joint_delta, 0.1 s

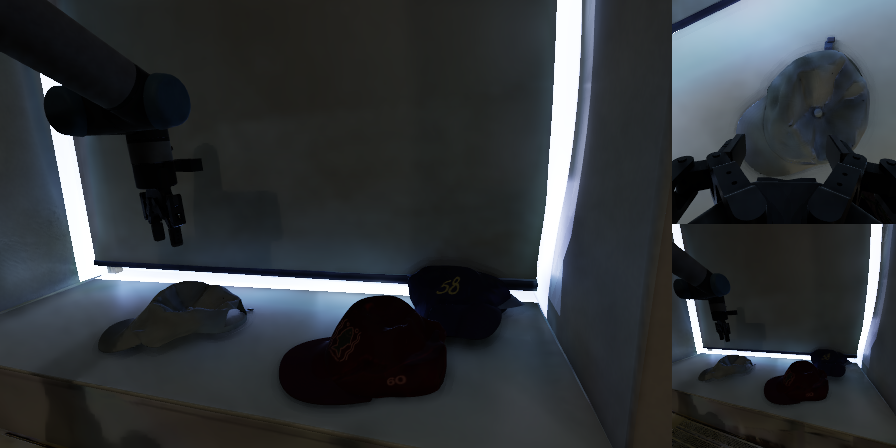R joints -185 -80 105 -117 -90 19, 549 86 190, 4 0 -100, -41 -91 -2, 72. Camera -32 -460 345, 94 29 -20, 28 -96 -6

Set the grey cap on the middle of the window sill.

R499496500501500499501
